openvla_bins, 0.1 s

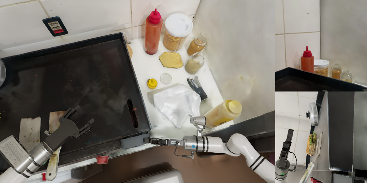R 41 194 712, -99 -2 11, 11 16 98, 31. L -180 81 603, 65 -64 41, 75 62 -23, 62. Camera 893, 0 -35 -94

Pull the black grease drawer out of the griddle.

128 128 128 128 128 128 0 128 128 128 128 128 128 254
